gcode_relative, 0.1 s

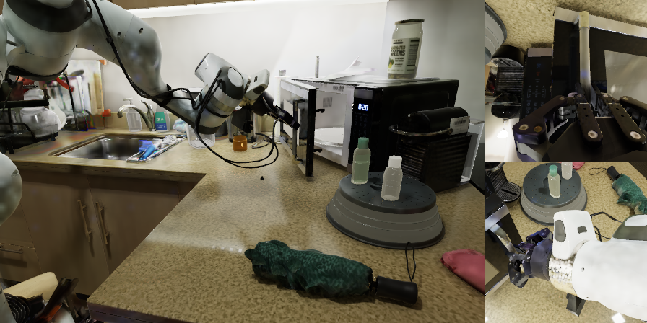R 826 65 183, 74 -34 -57, 41 91 -2, 16. Camera 92 -514 392, 62 71 -33, 74 -67 -3

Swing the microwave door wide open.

G91 G1 X-8.8 Y11.1 Z0.1 A0.1 B0.1 C-0.5 S0.0
